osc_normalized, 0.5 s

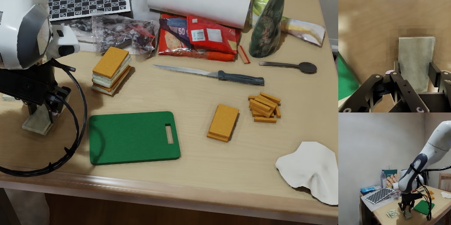R 607 63 29, -3 1 -100, 25 97 0, 44. Camera 22 -199 743, 66 -1 -75, 7 -99 8

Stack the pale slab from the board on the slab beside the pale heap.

[0.001, -0.001, 0.003, -0.006, -0.007, 0.000, 0.29]
